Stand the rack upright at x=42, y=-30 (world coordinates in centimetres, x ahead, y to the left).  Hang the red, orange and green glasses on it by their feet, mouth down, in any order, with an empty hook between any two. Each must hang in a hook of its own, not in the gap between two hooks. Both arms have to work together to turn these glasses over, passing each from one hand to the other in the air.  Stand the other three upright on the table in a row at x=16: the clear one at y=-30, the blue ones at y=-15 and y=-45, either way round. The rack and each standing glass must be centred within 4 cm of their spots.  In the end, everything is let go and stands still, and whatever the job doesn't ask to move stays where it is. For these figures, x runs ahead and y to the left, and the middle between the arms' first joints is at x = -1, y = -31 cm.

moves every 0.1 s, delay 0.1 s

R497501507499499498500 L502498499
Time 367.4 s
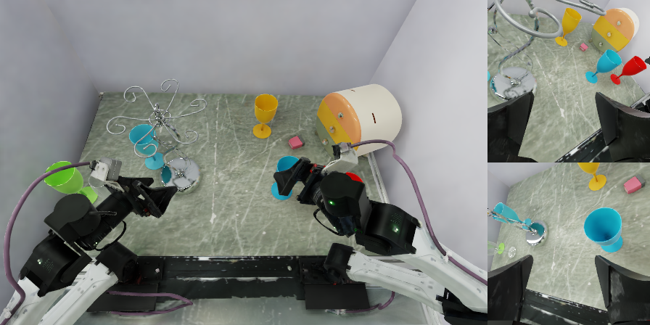C559 R538648329469535588588545513088 L456649322552514584580459457087

R494502514499497496500 L505497499499500500500
R489503528498495492500 L509493498498501501500
R483501537498491491500 L511489498497499502500
R478496542499487491500 L510483499497497502500
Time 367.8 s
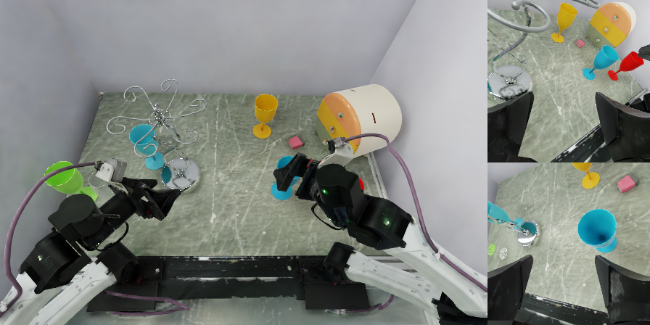C559 R539652334473542587592539509088 L460651321556517581579460454087

R475488543501484493460 L510472499499495501500
R474481544503482495460 L507466501500492500500
R475480545504482495466 L506464503500491501500
R479477536506485498493 L503470504501491500500
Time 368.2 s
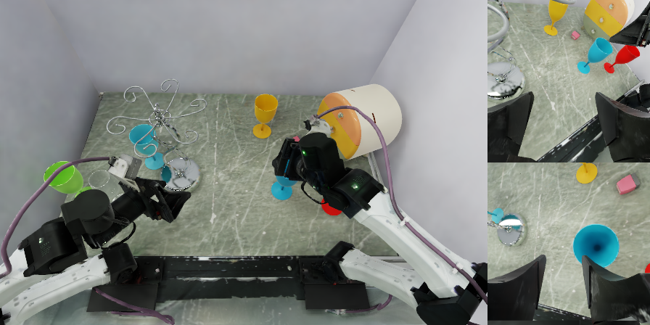C559 R535658347473554580595528514048 L466646318558522578579462452087

R480479537506485497500 L502468507501490501470
R481481539506485497500 L501465509501489502470
R481482547505485495500 L505457509501489504478
R484483541506487497500 L505462507502491503500
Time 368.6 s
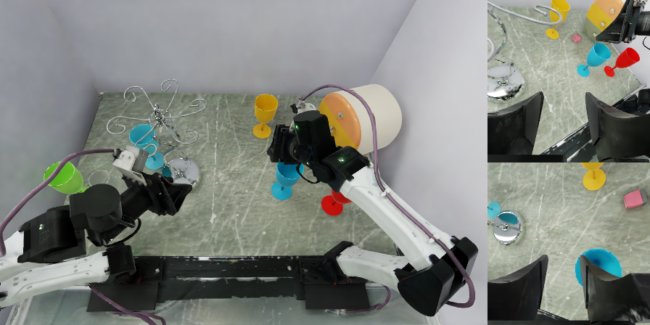C559 R531659358468558575595523523044 L470639318554525581582464456058

R484485540506486496500 L499467514502490504500
R485484540506486496500 L492469520502488506500
R485483548506486495500 L490462525503487506500
R487486540505488496500 L491466521503490505500
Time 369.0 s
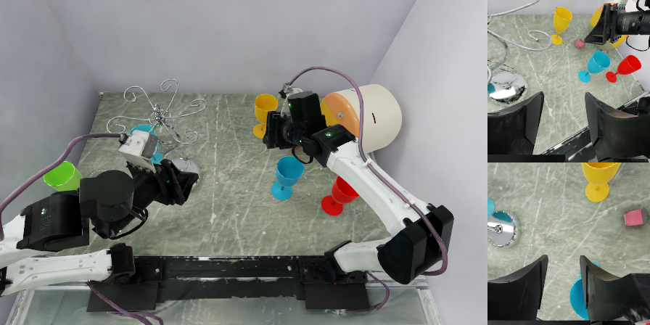C559 R528660370464562570593517533044 L473629322547527584587469462058

R488491538504487495500 L485476524503490508500
R489493537503486495500 L478481527503490510500
R488492544503485494500 L473479533503488510500
R491494536503488495500 L480480525503492508500
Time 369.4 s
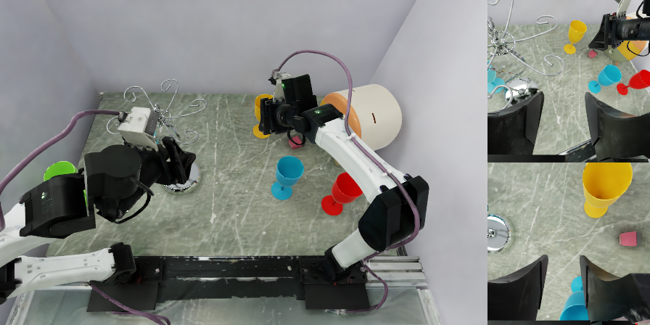C559 R525661382461564566590512541044 L470623330535529589593475472058

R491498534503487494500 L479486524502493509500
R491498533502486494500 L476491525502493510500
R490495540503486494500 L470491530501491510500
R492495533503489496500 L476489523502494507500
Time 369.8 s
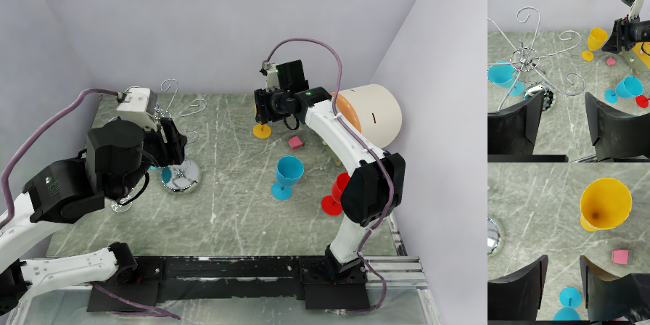C559 R523664394459567561586507550044 L464622339521531593597484483058

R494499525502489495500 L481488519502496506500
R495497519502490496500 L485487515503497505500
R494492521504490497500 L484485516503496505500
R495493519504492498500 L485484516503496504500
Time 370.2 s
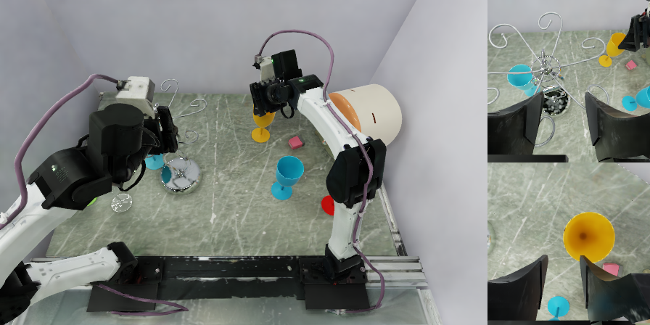C559 R521667403457570558582503557044 L458624346511535593599493491058

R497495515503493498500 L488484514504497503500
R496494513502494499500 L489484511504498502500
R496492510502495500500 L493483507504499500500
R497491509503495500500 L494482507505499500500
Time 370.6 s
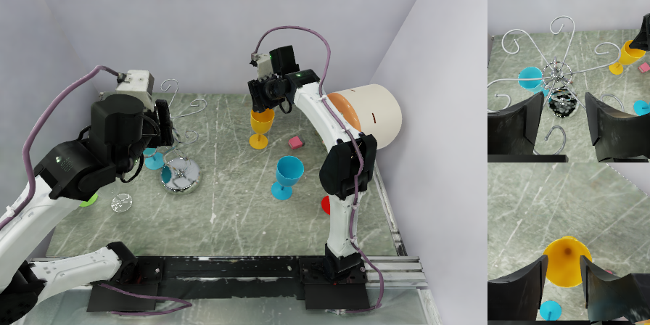C559 R521668407457571556579500561044 L454624350506536593600498495058

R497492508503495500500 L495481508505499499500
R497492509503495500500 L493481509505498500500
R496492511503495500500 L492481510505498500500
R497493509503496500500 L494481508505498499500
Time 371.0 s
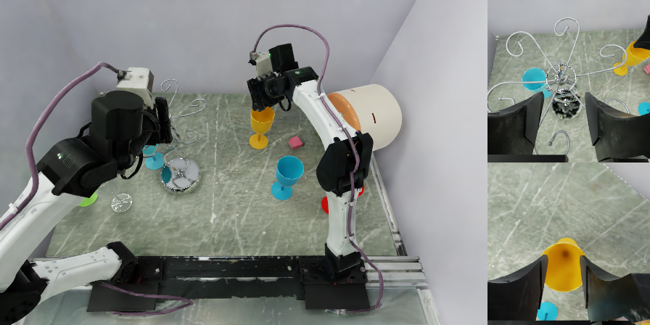C559 R520669409456571555578499563044 L453624352503537593600500496058

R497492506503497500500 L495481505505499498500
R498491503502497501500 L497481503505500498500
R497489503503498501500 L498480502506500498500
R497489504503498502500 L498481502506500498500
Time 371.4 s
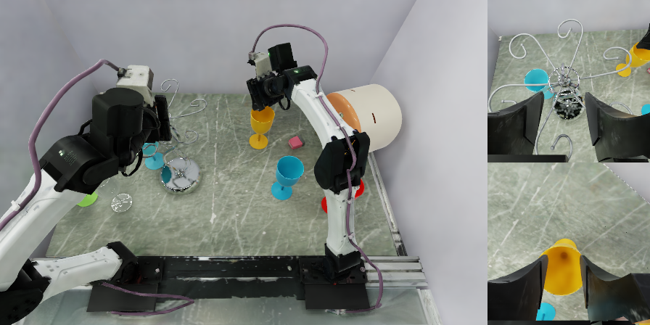C559 R520669410456572554577499564044 L452624353502537593600501498058

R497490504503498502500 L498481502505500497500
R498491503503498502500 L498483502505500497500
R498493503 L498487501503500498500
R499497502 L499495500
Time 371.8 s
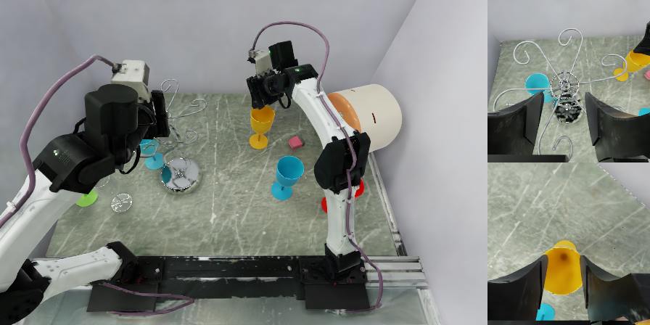C559 R520668411455571554576499565044 L452620353502533594600499498058

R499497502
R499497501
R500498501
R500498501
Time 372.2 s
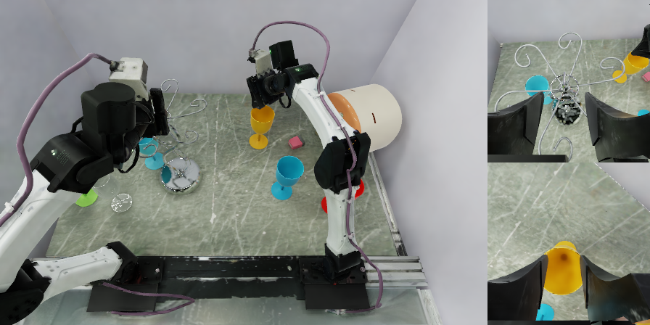C559 R520667411454570554575499566044 L452619354503532595600499497058

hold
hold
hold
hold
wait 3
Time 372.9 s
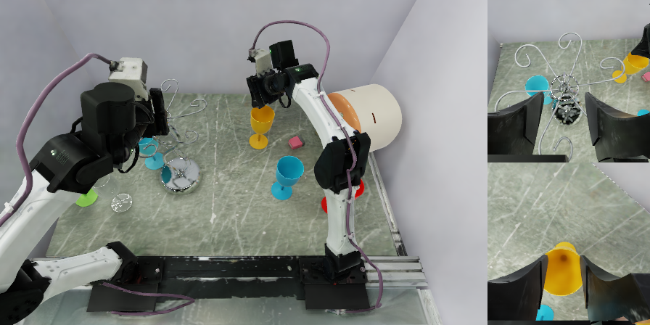C559 R519667411454570555575499566044 L452619353503532595600499497058

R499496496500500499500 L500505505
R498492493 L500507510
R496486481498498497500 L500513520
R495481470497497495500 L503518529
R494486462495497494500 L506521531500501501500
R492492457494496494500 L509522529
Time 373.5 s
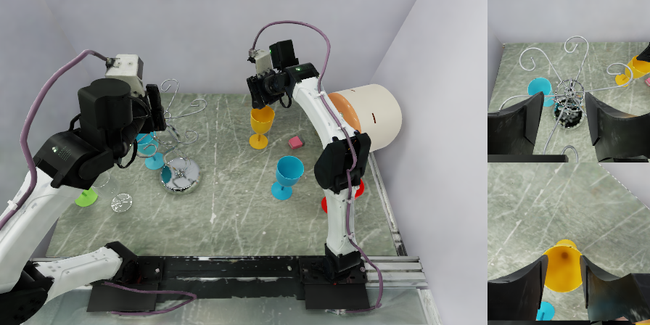C559 R520667409454572553575499566044 L449620358500532595600498500058

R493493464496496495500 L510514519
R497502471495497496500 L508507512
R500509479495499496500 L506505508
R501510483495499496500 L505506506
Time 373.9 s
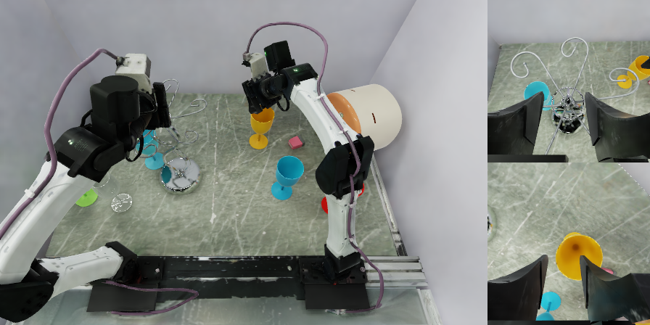C559 R517665402454574549572500569044 L450623362501532595600499499058

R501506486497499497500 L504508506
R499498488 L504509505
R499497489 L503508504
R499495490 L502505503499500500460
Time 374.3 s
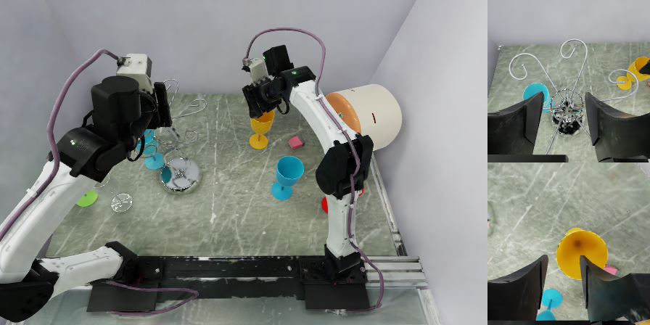C559 R517669400455576546572501569044 L451624363502532595600499499058

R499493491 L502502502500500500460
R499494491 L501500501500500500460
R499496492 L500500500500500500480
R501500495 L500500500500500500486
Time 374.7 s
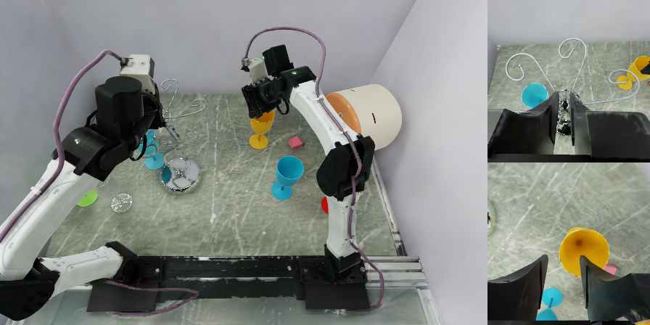C559 R517667399454576547572500570044 L452625364502532595600499498009

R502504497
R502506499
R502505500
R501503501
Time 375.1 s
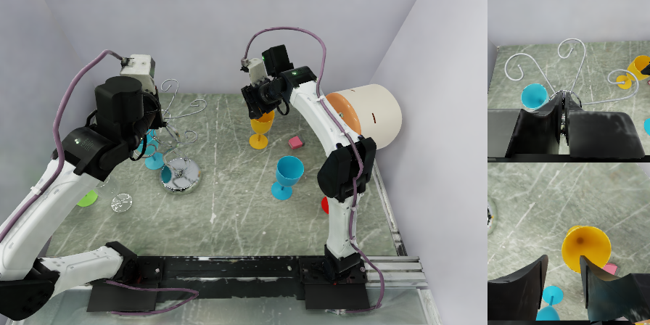C559 R517666398455576546571500570044 L452625364503532595600499497004

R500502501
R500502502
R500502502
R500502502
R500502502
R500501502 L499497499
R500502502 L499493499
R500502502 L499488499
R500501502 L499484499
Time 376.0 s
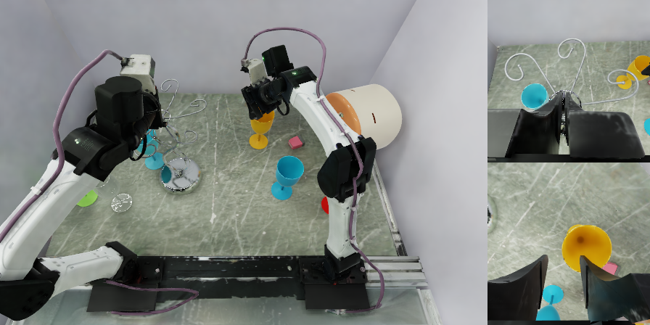C559 R517667397455577546571500570044 L452625364503532595600499497004

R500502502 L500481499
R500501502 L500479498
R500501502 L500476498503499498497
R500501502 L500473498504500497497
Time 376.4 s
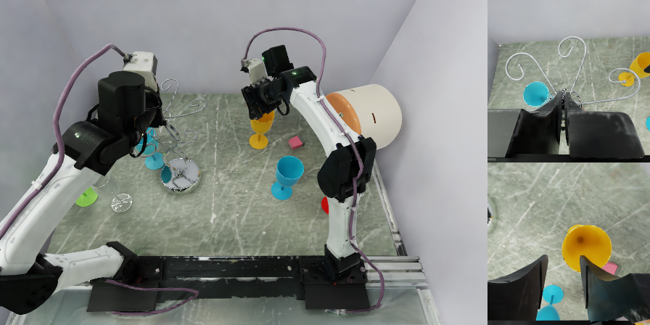C559 R517667397455577546571500570044 L452625364502536593600502498004

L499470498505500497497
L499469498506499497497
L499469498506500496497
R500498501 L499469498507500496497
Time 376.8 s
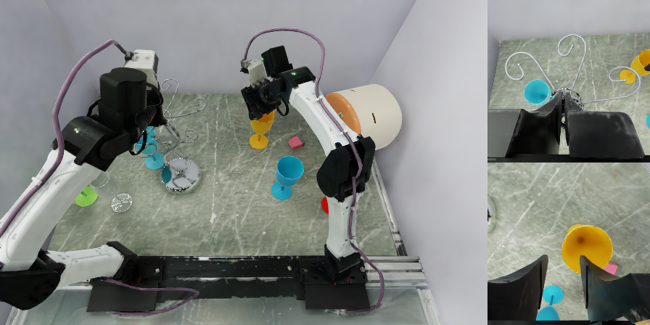C559 R517667398455577546571500570044 L452625364501539592600502498004

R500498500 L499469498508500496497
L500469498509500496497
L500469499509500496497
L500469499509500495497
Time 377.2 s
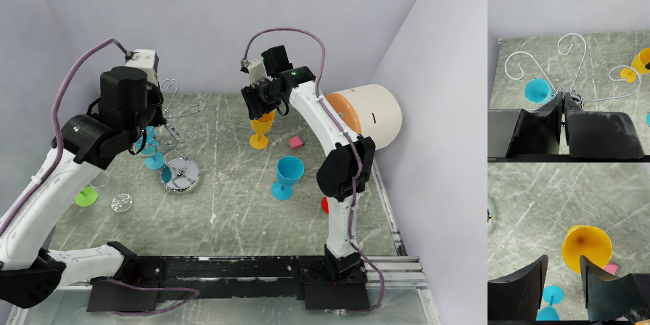C559 R517667398455577546571500570044 L452625364501540592600503498004

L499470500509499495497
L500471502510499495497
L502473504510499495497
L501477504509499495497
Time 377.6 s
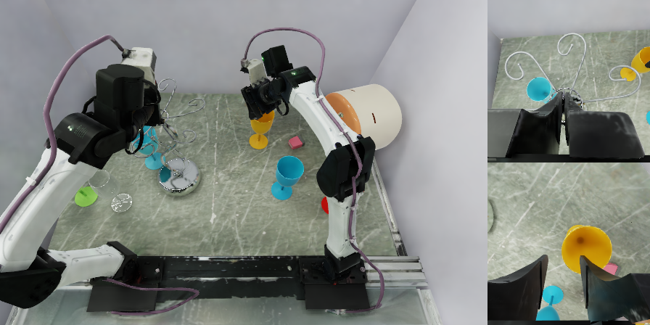C559 R517667398455577546571500570044 L451623363501540592600503498004

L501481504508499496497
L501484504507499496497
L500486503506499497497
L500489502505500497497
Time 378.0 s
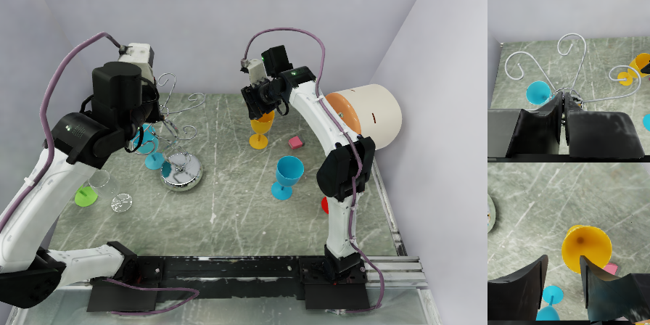C559 R517667398455577546571500570044 L451620364501537593600501498004

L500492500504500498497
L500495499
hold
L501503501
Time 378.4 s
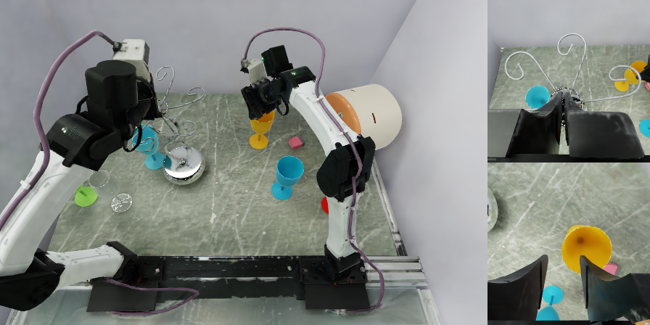C559 R517667398455577546571500570044 L451617364501532595600499499004

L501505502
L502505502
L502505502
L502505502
